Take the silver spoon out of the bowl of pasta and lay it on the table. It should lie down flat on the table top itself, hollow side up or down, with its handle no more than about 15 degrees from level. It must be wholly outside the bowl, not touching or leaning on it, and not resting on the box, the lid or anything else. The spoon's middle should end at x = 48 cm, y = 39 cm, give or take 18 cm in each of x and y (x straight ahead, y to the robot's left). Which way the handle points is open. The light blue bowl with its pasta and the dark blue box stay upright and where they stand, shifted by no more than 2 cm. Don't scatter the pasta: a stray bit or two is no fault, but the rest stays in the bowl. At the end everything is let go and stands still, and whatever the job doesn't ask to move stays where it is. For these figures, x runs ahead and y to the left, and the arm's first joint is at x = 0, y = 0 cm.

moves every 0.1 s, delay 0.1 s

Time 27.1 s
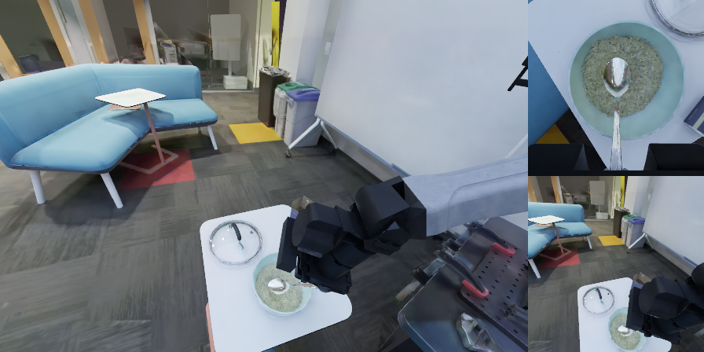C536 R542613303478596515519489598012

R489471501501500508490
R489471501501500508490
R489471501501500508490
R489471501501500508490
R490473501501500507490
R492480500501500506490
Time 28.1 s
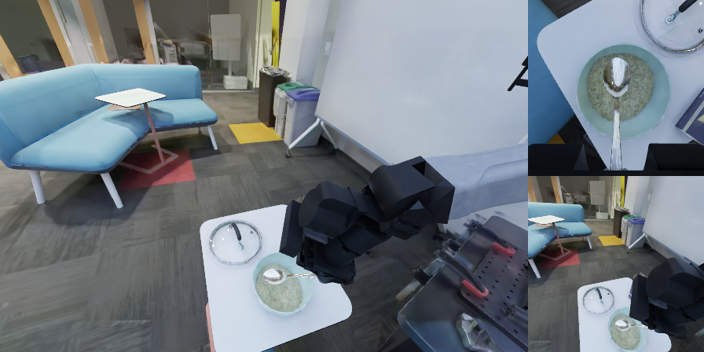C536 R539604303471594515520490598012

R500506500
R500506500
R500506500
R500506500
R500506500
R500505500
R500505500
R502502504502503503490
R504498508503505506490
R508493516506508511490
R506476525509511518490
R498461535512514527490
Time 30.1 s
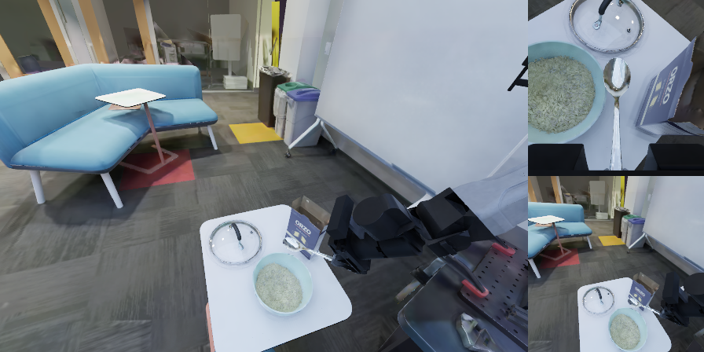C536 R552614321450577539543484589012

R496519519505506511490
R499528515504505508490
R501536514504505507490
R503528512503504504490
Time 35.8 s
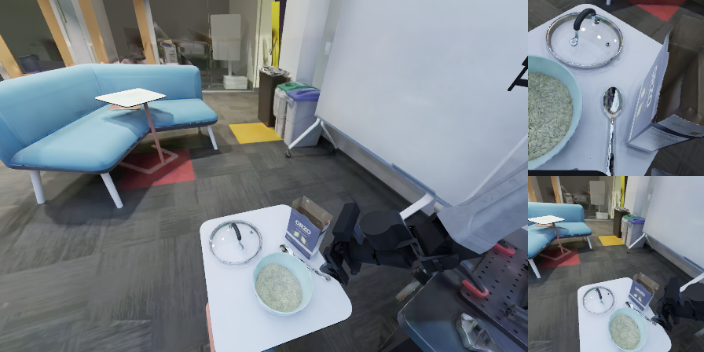C536 R552622328440564549553486583072

R504501498
R504503500
R503502500
hold
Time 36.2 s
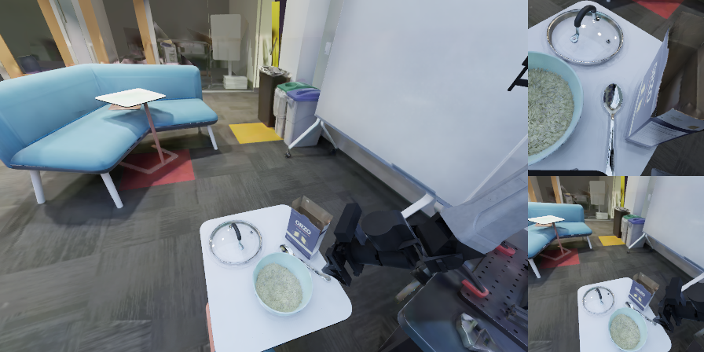C536 R553622327441565548553486583072

hold
hold
hold
hold
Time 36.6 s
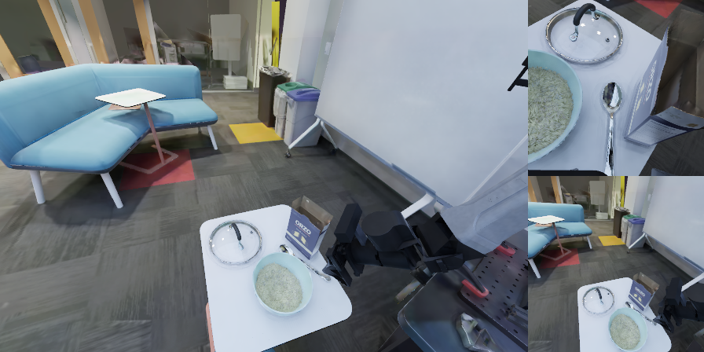C536 R553622327442565549553486583072

hold
hold
hold
hold
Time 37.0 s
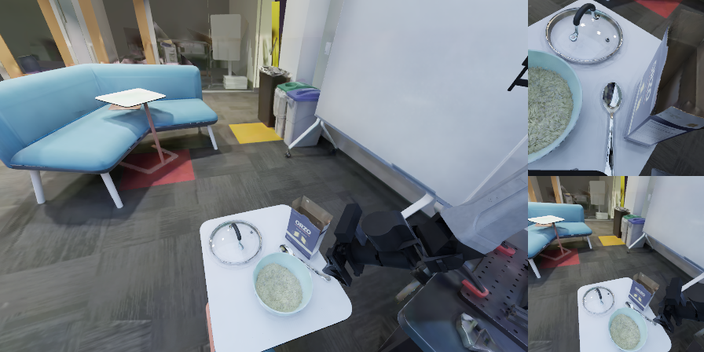C536 R553622327442565549553486583072

hold
hold
hold
hold
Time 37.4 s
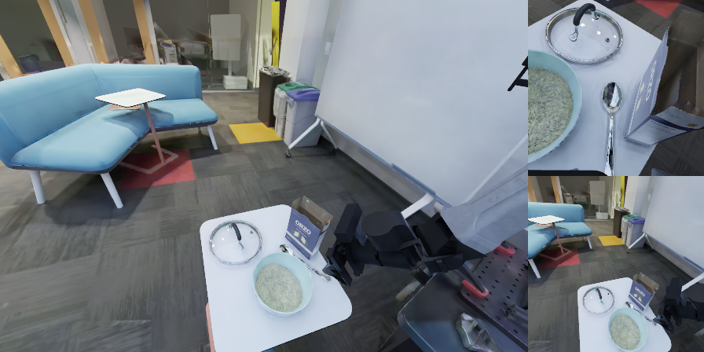C536 R553622327442565549553486583072

done
